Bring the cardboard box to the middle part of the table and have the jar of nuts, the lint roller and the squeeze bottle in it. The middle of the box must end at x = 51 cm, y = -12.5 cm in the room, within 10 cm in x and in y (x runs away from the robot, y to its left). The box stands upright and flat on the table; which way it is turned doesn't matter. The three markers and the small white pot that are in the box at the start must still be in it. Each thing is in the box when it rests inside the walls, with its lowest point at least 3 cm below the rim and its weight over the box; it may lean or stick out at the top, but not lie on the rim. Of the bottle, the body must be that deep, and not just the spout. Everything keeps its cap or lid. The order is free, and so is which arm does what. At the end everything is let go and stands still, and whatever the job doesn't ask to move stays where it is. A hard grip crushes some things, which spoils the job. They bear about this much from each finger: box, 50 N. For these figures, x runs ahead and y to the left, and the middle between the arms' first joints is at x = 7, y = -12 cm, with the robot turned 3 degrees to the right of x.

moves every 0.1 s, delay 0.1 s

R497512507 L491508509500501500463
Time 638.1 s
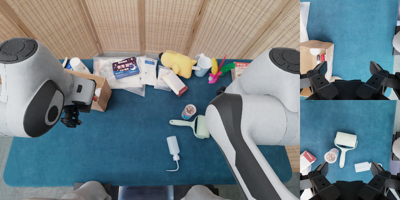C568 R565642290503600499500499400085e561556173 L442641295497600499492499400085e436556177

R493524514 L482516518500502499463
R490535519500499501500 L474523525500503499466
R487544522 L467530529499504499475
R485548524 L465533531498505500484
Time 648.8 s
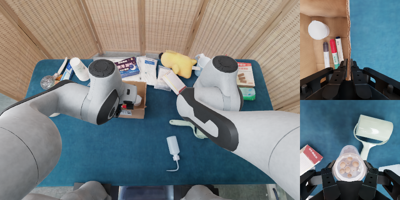C568 R554677313500600499502499400051e561548216 L470678308498600498496498400004e441548216

L547508483502493498496
L538509486501494498496
L526515490501496498496
L516520494500497498496
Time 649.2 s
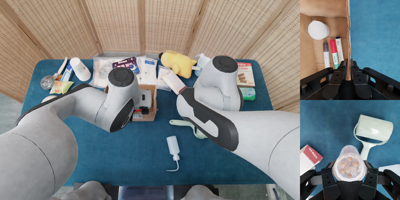C568 R554677313500600499502499400051e561548216 L483679303498600500501500400004e443548216

L509520498500498498496
L505519499
L505513499
L504508500
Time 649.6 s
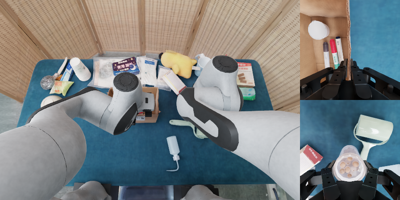C568 R554677313500600499502499400051e561548216 L485683302498600500502500400004e444548220

L504505500
L503504500
L503504499500499498532
L503504499500499499532
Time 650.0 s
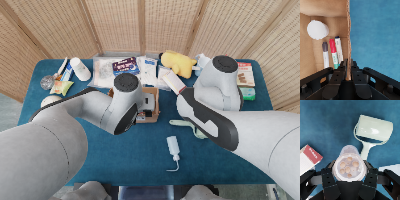C568 R554677313500600499502499400051e561548216 L485684302499600500502500400005e444548221

L503488499500499499530
L501473498500500499521
L499460498500500499512
R489490500500492498490 L491450497
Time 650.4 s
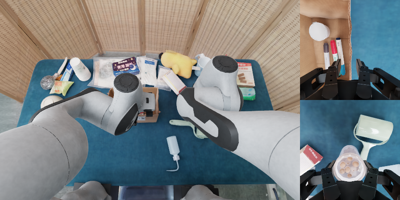C568 R554677313500600499502499400051e561548216 L486684303500600500503500400032e444548221

R479480500500484497490 L483446495
R469471499500476495490 L470453493
R464465497499472494490 L460461492
R463462495499471493490 L452471491
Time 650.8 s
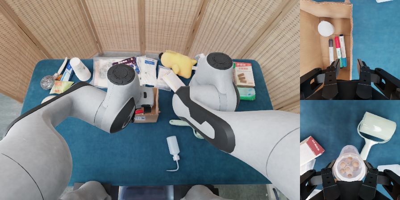C568 R548674314501600500516500401051e560548215 L483670303499600502504502400036e441548209

R465461494499470492490 L449478489498502499500
R468462494498470492490 L447482486498502499500
R469462494497470492490 L448482485498502500500
R469464494497470492490 L448482485498503500500
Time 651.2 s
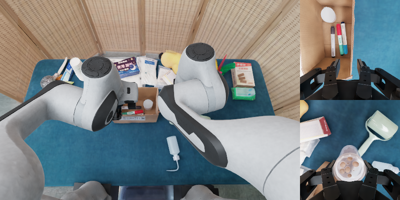C568 R538665314505600501539498408051e559548210 L471665304500600501505501400036e438549202

R469465495497470492490 L448481485499503501500
R468469496496470492490 L447481486499503501500
R467471496496471492490 L447481485499503501500
R466476497495471492490 L448482485499503500500
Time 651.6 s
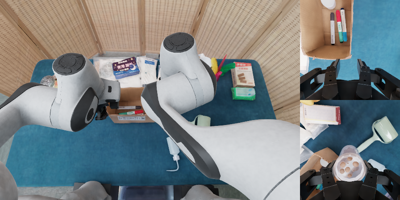C568 R527656313510599501564494423051e558548208 L457661302500600501505501400036e436550194

R465480498495471491490 L449482485499503500500
R463485499494471491490 L449483485499503500540
R462489500494471491490 L450483485499503500540
R460494501493471491490 L450483485498504500540
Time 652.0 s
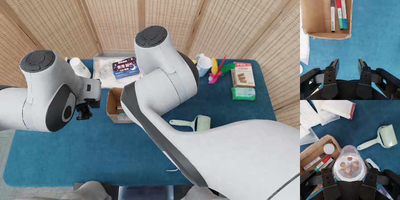C568 R514649312516599501584487447051e557548210 L441656301500600501506501400043e435552188

R459497502493471491490 L450483485498504500538
R458500503492471491490 L451482486498503500529
R457503503492471491490 L451481487498503500521
R461503503493474492490 L451480488498503500512
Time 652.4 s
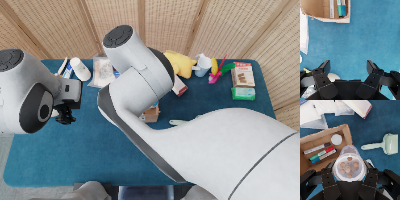C568 R502648312521598501594480473051e553549217 L428652299500600501505501400077e435553184

R466503504494478493490 L453480489498503500500
R474502504495482493490 L458482489498503500500
R480500504495485494490 L464484490498503499500
R488498503497489494490 L476488490498503499500
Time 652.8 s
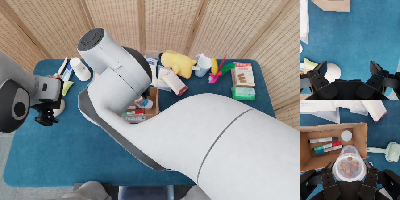C568 R492650312525597501597475493051e550550224 L416649298499600502506502400085e435554183

R494497502498493495490 L480489491498503499500
R499496501499496496490 L482490491497503500500
R501495501500497496490 L482490491497503500500
R502494500500497496490 L483491491497503500500
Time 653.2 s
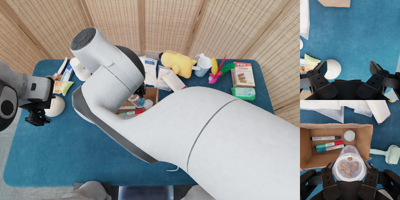C568 R488651312526597500597474500051e548551228 L410647298500600502506502400085e435554182

R503494500500497496490 L483492491497503500500
R501496499500498497490 L484493491497503500500
R500498499 L484493491497503500500
L484493491497503499500
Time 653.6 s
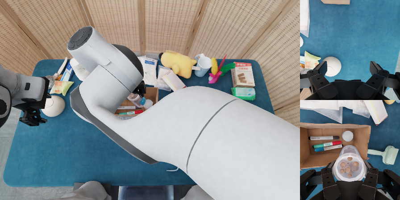C568 R489650312529596500596471502051e547551228 L407645297499600502505502400085e435554182

L487494492497503499500
L490495492497503499500
L492496492497503500500
L493496492497503500500
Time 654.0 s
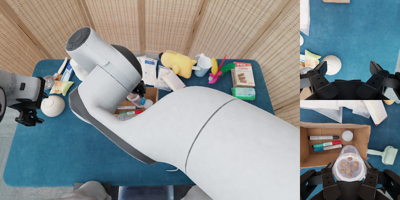C568 R489650312530596500595470503051e547551228 L405645297500600503505503400085e435554182

L494496492497503500500
L494496492497503500500
L495496494497502500500
L496497496
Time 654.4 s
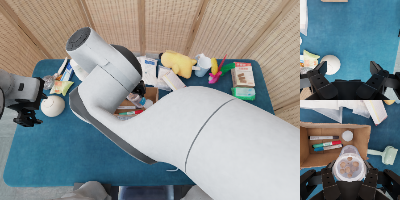C568 R489650312530596500595470503051e547551228 L404644296500600501504501400085e435554182

L498498498
hold
hold
hold
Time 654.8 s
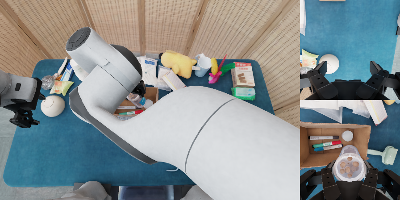C568 R489650312530596500595470503051e547551228 L403643295500600500503500400085e435554182

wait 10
R499515500
R498530500
R497543501
R497554501
R496558501
R496557501
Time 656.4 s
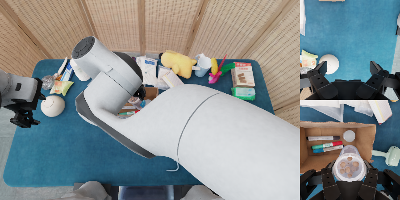C568 R489659312530595499595470502051e546553232 L403644295500600499502499400085e434554182

R495556501
R495554501501500501490
R496553501
R509545497
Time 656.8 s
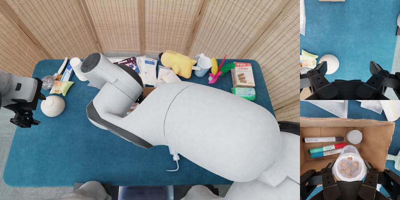C568 R488675312530595499595470502051e543556239 L403644295500600499502499400085e434554182

R520536493
R524525492
R527514493
R526506495
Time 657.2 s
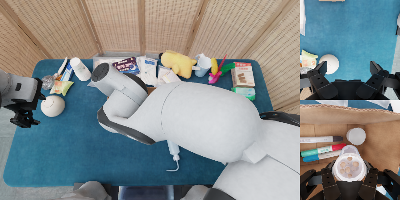C568 R492686311530595498595470502051e543557243 L403644295500600499502499400085e434554182

R525501496
R520498497503499501490
R514502497502498501490
R509505497502497501490
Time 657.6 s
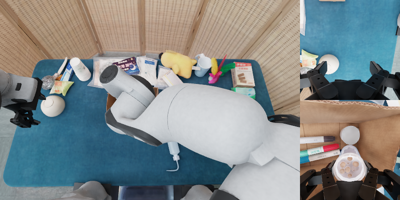C568 R498687311530595498595470499051e544557241 L403644295500600499503499400085e434554182

R506509497502497501490
R505511497501497501490
R505512497
R504513498
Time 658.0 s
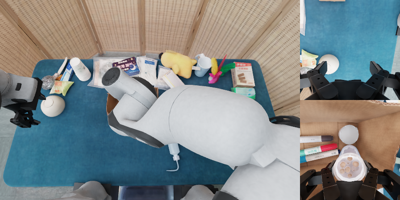C568 R499688310530595499595470500051e545556241 L403644295500600499503499400085e434554182

R503511499
R502510500
R501508500
R501506500
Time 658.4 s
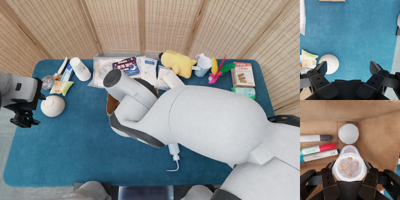C568 R500690310530595499595470501051e545557241 L403644295500600499503499400085e434554182

R501506500
R501505500
R501505499
R501504499
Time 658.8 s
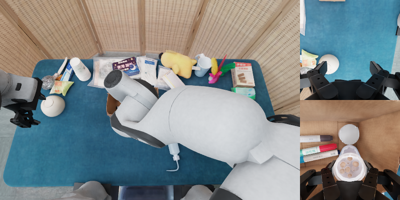C568 R500691310530596499596470501051e544557242 L403644295500600499503499400085e434554182

R500502499
hold
hold
hold
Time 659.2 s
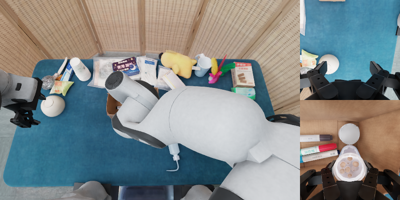C568 R500692310529596500596471502051e545557242 L403644295500600499503499400085e434554182

R499499500501500500514
R499499500501500500514
R500499500500500500514
R500499500500501500509
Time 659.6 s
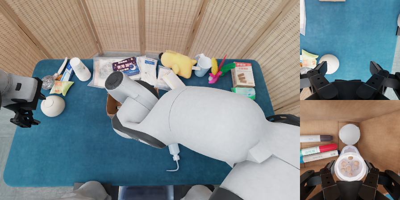C568 R500692310529596500596471502061e545557242 L403644295500600499503499400085e434554182

R495482500
R490466500
R484446499
R480431496
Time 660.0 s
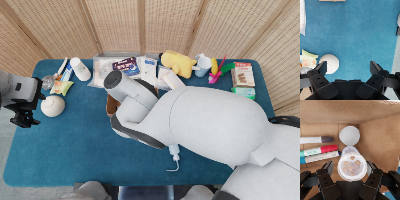C568 R499688311529596501596471501066e545556240 L403644295500600499503499400085e434554182

R488428492499506500500
R499431489500511500500
R515449487501518500492
R527465485503523500492
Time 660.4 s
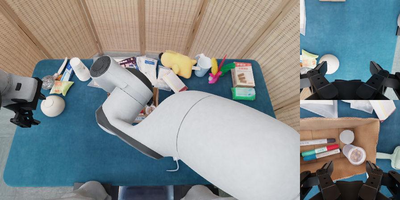C568 R495671312530595503595470495066e547553232 L403644295500600499503499400085e434554182

R533479485503527500494
R538487484503528500500
R538492483503529500500
R537494482504529500500
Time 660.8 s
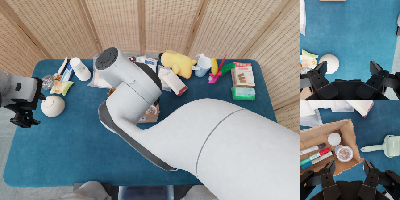C568 R504662310531595502590471468057e551550224 L403644295500600499503499400085e434554182

R535497482505529500500
R533499482505529500500
R531503482505529500500
R529507483505528500500
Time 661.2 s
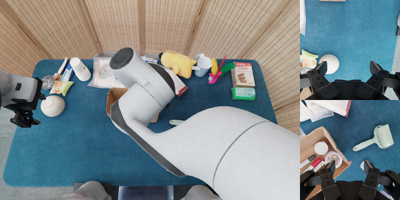C568 R514661308533595500577473443057e553549219 L403644295500600499503499400085e434554182

R527511485506528500500
R526515487507528500500
R525520488507528500500
R525523489507528500500
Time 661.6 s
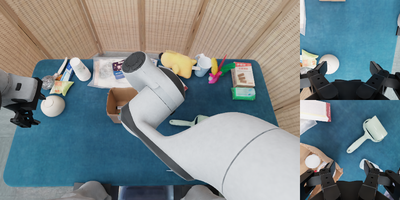C568 R522664306534594497558477422057e554548216 L403644295500600499503499400085e434554182

R524527491508528500500
R524530492508528499500
R523533493508527498500
R523535494508527498500
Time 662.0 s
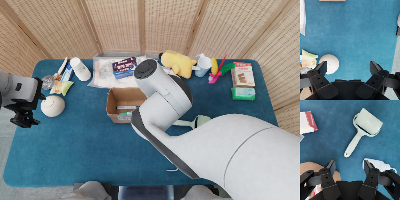C568 R528672303533594495533484407057e555548217 L403644295500600499503499400085e434554182

R522537495508527497500
R521536496507526498500
R516528497505519498500
R513524498504517499500
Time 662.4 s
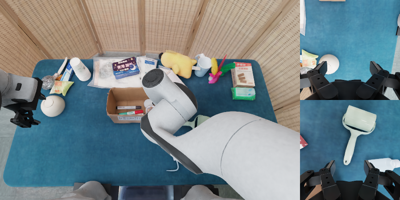C568 R534681302534594494507491401057e555549220 L403644295500600499503499400085e434554182

R511520499504514499500
R510518500504513499500
R510517499503511499500
R509515499502510499500
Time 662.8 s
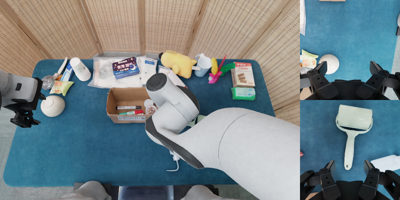C568 R537686301535594494493496400057e555549224 L403644295500600499503499400085e434554182

R508514499502509499500
R508513500502508499500
R508513500502507500500
R508513499501507500500
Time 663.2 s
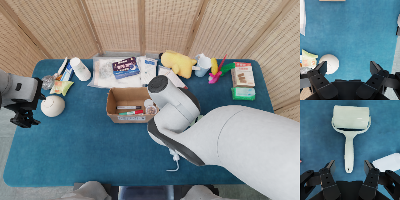C568 R539689301535593494484499401057e555550226 L403644295500600499503499400085e434554182

R507511499500505500500
R505508500500503500500
R503506500
R503504501
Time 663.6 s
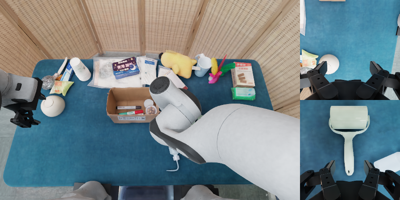C568 R540691301535593493480500402057e555550228 L403644295500600499503499400085e434554182

R503504500
R503504500
R502504500
R501503500
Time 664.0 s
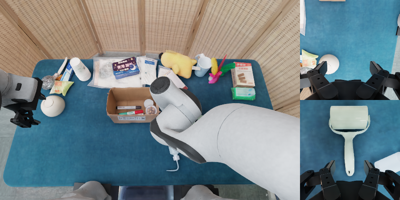C568 R541692301535593493479500402057e555550228 L403644295500600499503499400085e434554182

hold
hold
hold
R498499500
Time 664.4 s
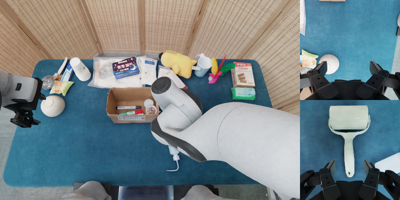C568 R541693301535593492479500402057e555550229 L403644295500600499503499400085e434554182

hold
hold
hold
hold
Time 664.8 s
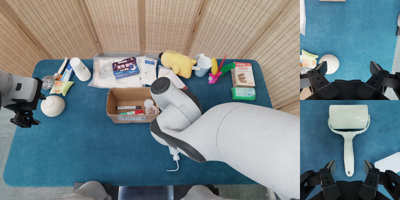C568 R541693301535593492479500402057e555551229 L403644295500600499503499400085e434554182

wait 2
R506513500
R512526500
R515534499
R517541496
R517544496
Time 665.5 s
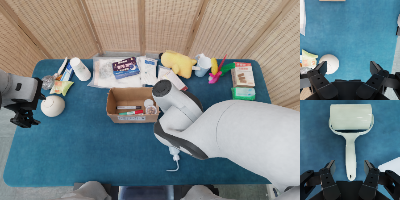C568 R543697301536593494480501402057e555552233 L403644295500600499503499400085e434554182

R515539497
R513534497
R509524498
R505515500
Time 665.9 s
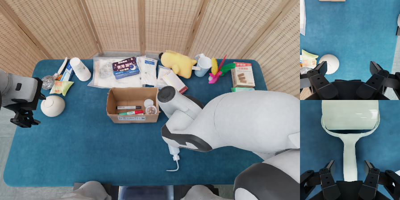C568 R547707300535593493480500402057e556555241 L403644295500600499503499400085e434554182

R503508502500501500460
R502503503500501500460
R502502504500501500460
R502501503500500500460
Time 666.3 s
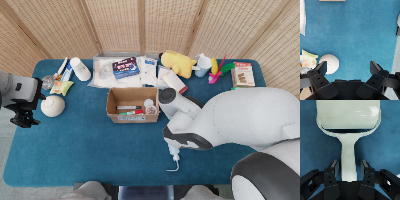C568 R548710299535593492479500402045e556556244 L403644295500600499503499400085e434554182

R502502502500500500464
R502502502500500500466
R501501501500500500466
R500501501500500500466
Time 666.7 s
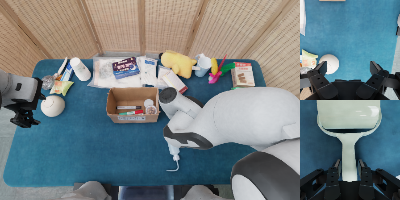C568 R548710300535593492479500402034e556556244 L403644295500600499503499400085e434554182

R499479500
R499457500
R499436499
R500418497
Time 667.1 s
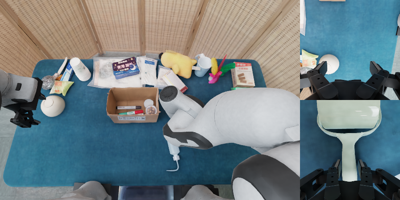C568 R548709301534594492478500403034e556556244 L403644295500600499503499400085e434554182

R500431494
R499452490
R499474486
R500490483497499500490
